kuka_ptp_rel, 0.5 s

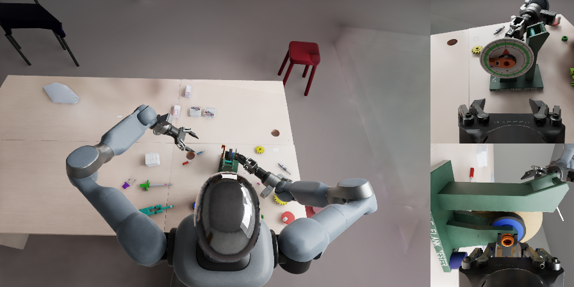R joints 6 36 -94 91 -24 -3 54, 498 -89 115, 64 77 2, -2 0 100, 35. L joints -32 -42 78 -72 -51 -6 65, 530 125 168, -6 -71 -70, -98 17 -9, 76. Camera -116 27 1247, 52 0 -85, 2 -100 1

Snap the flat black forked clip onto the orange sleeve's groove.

R: PTP_REL {A1 -0.03, A2 -1.22, A3 -0.30, A4 0.79, A5 -0.74, A6 0.11, A7 0.36}
R: GRIP(49.6)
L: PTP_REL {A1 0.67, A2 7.26, A3 1.47, A4 -3.98, A5 1.80, A6 -1.63, A7 -0.69}
L: GRIP(36.1)
